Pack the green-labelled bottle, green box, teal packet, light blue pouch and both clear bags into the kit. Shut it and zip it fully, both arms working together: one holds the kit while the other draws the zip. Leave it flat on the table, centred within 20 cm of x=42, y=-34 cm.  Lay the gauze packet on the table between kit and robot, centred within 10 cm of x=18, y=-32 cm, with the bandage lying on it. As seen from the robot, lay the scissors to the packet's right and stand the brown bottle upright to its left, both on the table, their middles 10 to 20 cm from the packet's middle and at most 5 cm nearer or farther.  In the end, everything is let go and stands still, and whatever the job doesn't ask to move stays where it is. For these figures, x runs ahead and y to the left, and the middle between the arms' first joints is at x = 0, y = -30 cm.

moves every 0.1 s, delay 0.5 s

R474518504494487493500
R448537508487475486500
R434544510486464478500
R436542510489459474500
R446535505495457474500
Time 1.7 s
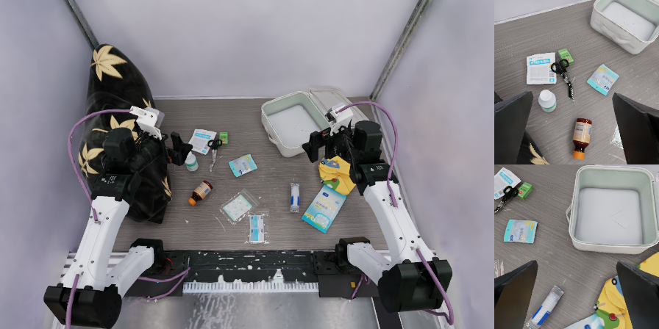C559 R549677375452533582586500550090 L445668368546531583588491454090

R448522501500453477500
R444523501502449480500
R443532499500448481500
R443537496500446484500
R442536495501445487500
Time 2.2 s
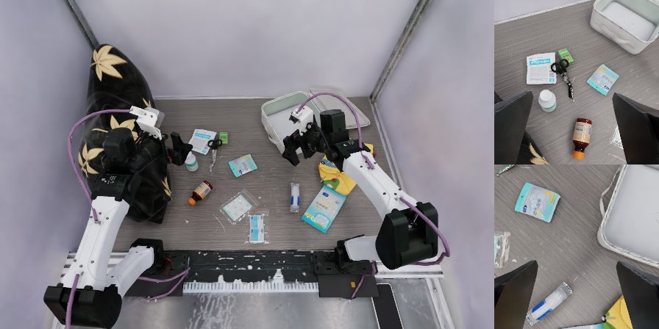C559 R528696379438562548558494581090 L445668368546531583588491454090

R438536494502446492500
R435537494502448495500
R446530491500460498500
R459522489499472500500
R480507485497484501500
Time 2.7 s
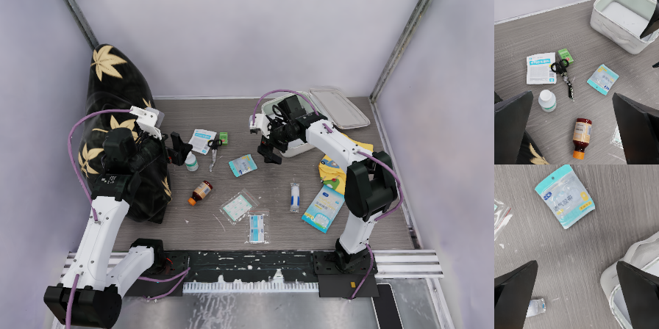C559 R509709384436576513505487599090 L445668368546531583588491454090

R490495488498491503500
R493490491498495504500
R493492491497496503500
R493492491497497503500
R493492491497497503500
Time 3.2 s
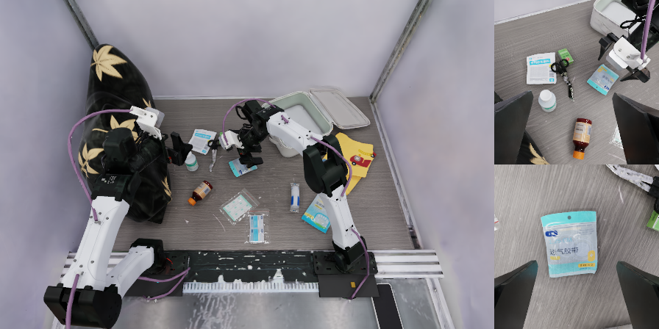C559 R491723385442581487461486591090 L445668368546531583588491454090

R494493492497498503500
R495495493498498502500
R496497495
R498498498
hold
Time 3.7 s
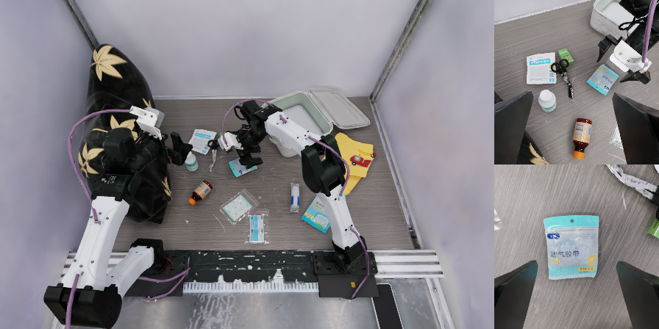C559 R490722384441580486458485590090 L445668368546531583588491454090

hold
R501500502
hold
hold
hold
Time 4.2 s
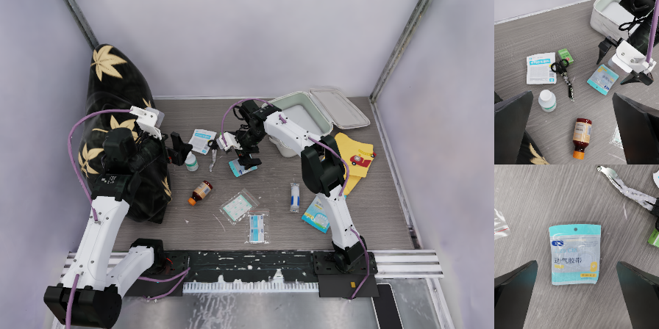C559 R489721383440578483457486589090 L445668368546531583588491454090

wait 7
R504517504497501498500
R507533506494502496500
R507546506492502494500
R508555503490502493500
R506543501492501495500
R504528501495501497500
R502514501
R501508502
R501507501
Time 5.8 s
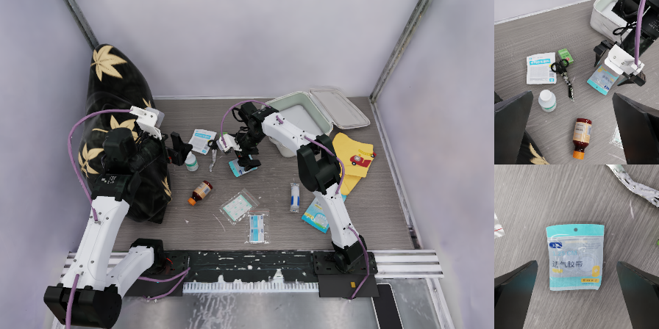C559 R489731384443580479457493590090 L445668368546531583588491454090

R501507501
R502507500
R502508500
R502507500
R502507500
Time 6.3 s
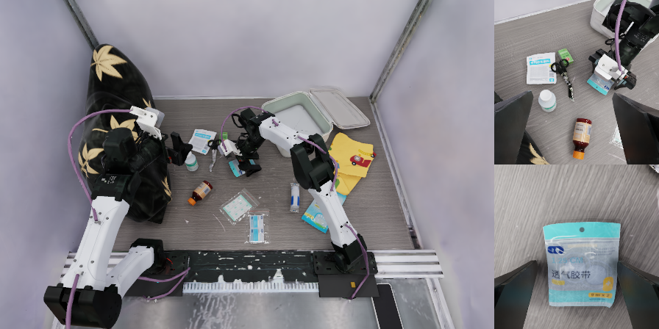C559 R490737384445580476458498591090 L445668368546531583588491454090

R502507500
R502507500
R501507500
R501507500
R501507500
R501502500
R501497500
R501498499
R501500500
R501500500500500498460
R502499500500500498460
R502500500500500498460
R502500500500500498460
R502500499500500498460
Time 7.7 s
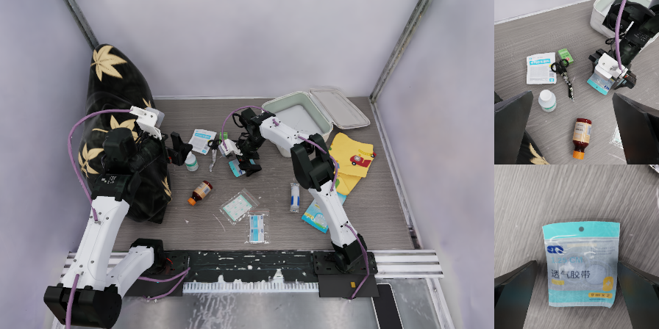C559 R490737384444579476458498591090 L445668368546531583588491454090

R502500500500500498460
R502500500
R502499500
R502499500
R503499500
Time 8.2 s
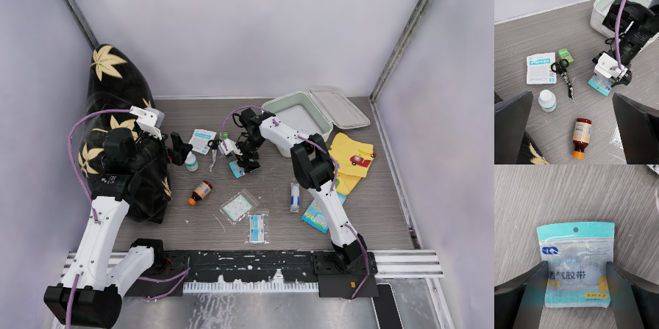C559 R490737384444579476458498591063 L445668368546531583588491454090

R502500500
R502499499
hold
hold
hold
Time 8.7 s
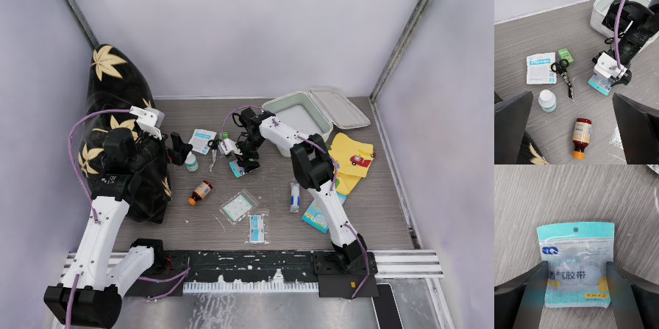C559 R490737384445580476458498591063 L445668368546531583588491454090

hold
hold
hold
hold
hold
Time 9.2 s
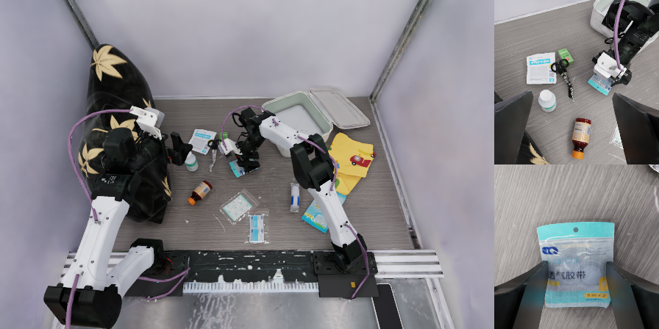C559 R490737384445580476458498591063 L445668368546531583588491454090

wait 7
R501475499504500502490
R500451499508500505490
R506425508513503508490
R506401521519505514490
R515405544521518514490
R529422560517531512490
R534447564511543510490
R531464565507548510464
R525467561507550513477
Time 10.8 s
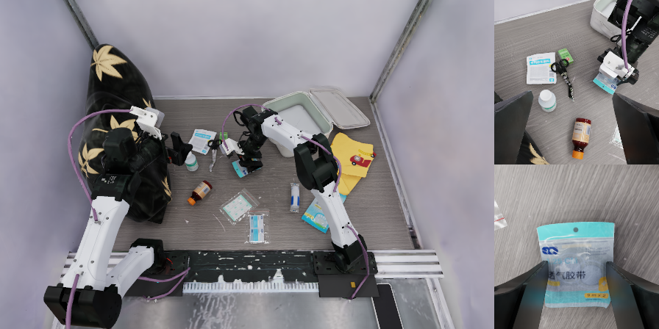C559 R494723385444581484461491591063 L445668368546531583588491454090

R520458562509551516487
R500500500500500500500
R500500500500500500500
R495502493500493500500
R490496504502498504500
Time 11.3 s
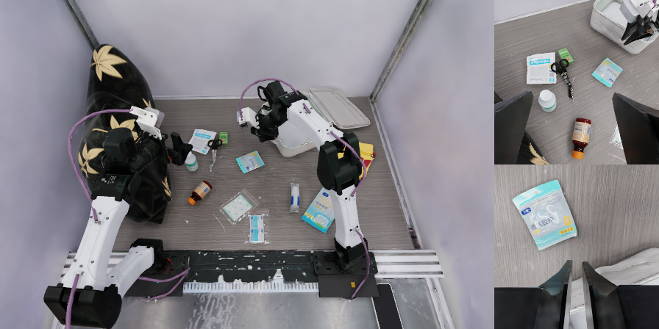C559 R510712402444582515505485599000 L445668368546531583588491454090

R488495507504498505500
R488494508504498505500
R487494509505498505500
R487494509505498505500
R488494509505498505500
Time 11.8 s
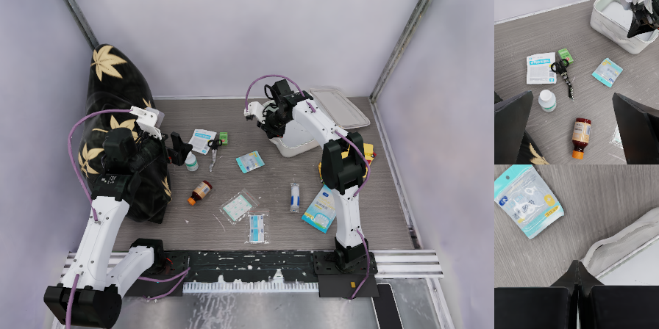C559 R516713403450584519518488598000 L445668368546531583588491454090

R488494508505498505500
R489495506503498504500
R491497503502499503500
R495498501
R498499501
